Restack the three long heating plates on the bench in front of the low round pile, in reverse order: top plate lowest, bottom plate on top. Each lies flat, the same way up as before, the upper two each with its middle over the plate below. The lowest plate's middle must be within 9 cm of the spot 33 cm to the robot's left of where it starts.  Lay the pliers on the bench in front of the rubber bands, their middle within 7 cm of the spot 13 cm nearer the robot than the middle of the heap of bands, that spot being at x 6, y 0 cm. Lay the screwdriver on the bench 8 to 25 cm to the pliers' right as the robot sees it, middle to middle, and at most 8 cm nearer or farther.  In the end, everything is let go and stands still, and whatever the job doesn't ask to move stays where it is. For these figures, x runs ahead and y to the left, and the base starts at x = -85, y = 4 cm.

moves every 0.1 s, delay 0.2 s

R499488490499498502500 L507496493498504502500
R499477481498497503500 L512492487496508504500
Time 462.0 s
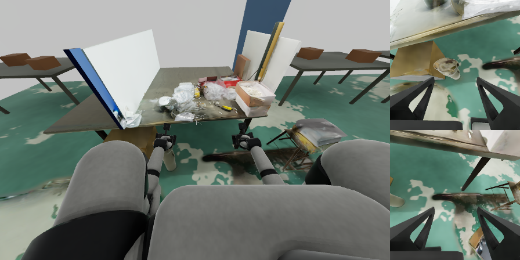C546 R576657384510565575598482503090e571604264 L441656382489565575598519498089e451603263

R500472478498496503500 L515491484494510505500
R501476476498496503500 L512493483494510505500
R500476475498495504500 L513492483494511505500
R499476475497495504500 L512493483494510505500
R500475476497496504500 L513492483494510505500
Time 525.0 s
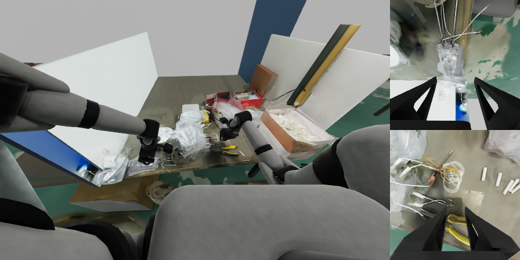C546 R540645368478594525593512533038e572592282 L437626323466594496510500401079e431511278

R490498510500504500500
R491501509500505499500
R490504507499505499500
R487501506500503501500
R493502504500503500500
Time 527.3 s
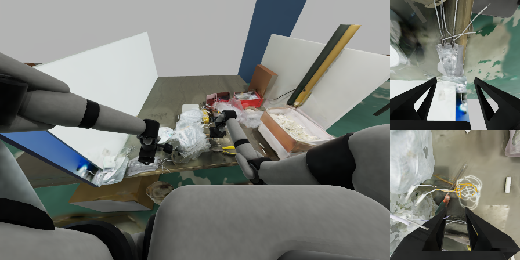C546 R528648375480595526597515521038e554590289 L437626323466594496510500401079e431511278

R480510499501497501500
R488511499
R494513498
R496511498
R497508497
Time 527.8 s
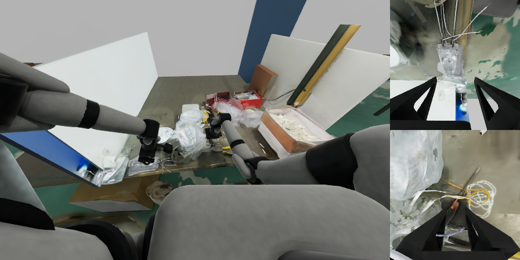C546 R523653375479594527596515523038e552590289 L437626323466594496510500401079e431511278

R496505499
R496506498
R496505497499499501462
R496502498499499501462
R496502498499499501478
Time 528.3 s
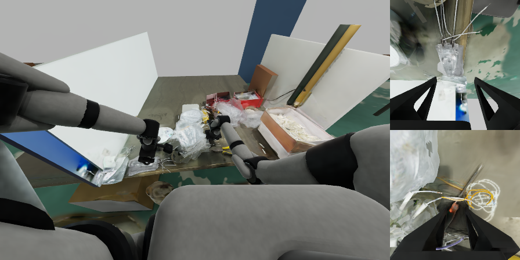C546 R523655375479594527596515523022e552589289 L437626323466594496510500401079e431511278

R497502497499499501485
R497502497499499501485
R497502497499499501485
R500498494
R503494491
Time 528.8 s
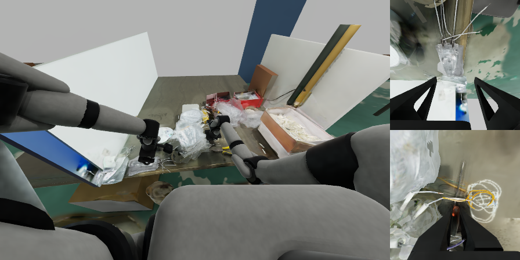C546 R522655375479594526596515523015e553590289 L437626323466594496510500401079e431511278

R507493484500494501490
R512495477500490500490
R515498473499491500490
R514499475499494500490
R509498480500496500490
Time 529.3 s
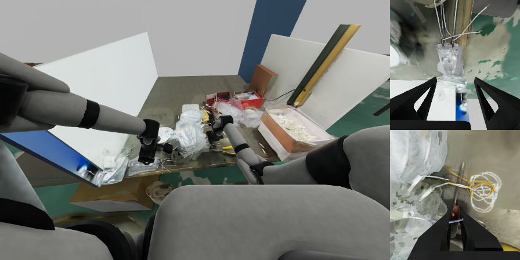C546 R525652368476594524593515534015e559593284 L437626323466594496510500401079e431511278

R505498483
R503498485
R502498487
R502498490
R503498491
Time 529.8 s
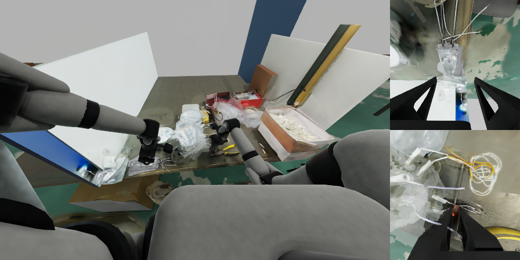C546 R528650360474594523591516537015e565597278 L437626323466594496510500401079e431511278

R504498492
R504498492
R504498492
R503498495
R502499498
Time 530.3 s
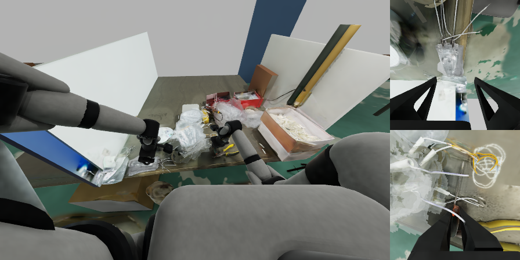C546 R529650356474594523591516538015e566599275 L437626323466594496510500401079e431511278

R502499500
R502499500
R502499500
R502499500
R502499500
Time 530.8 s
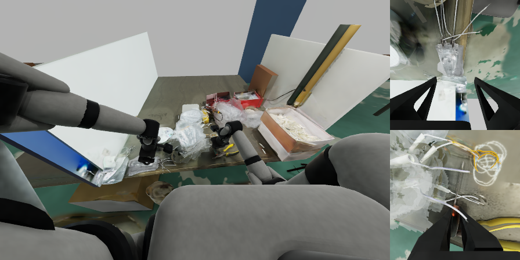C546 R529650356474594523591516538015e567599274 L437626323466594496510500401079e431511278

hold
hold
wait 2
R504488502
R508478503
R522481506
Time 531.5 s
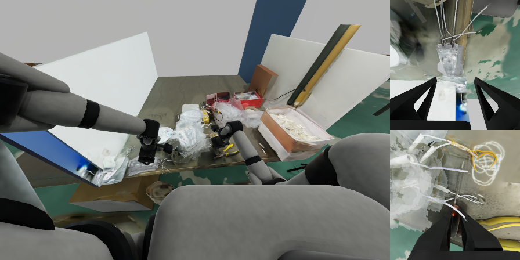C546 R529649355474594522591517537015e569599274 L437626323466594496510500401079e431511278

R535490507502501499490
R538498503
R533498501500501500490
R532496502
R534496504
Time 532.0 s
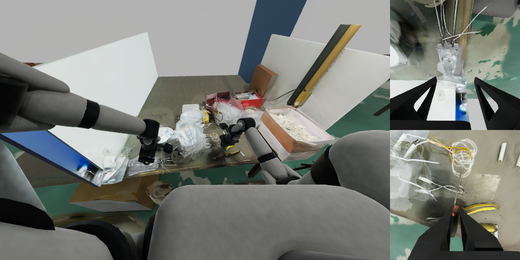C546 R547645355476595522592515535015e580595273 L437626323466594496510500401079e431511278

R522497503
R522497503500501501490
R525497502
R537497503
R526498503
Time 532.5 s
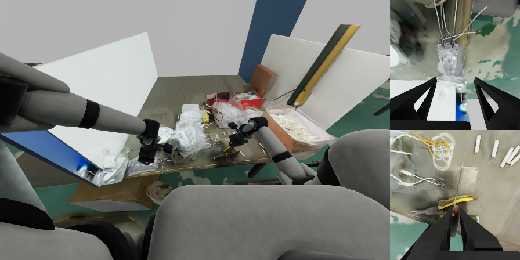C546 R558644355475594522592517535015e590590272 L437626323466594496510500401079e431511278

R522499502501501500490
R526500502e524478498
R536500501500502501490e530471498
R531500501500502498490
R525503502
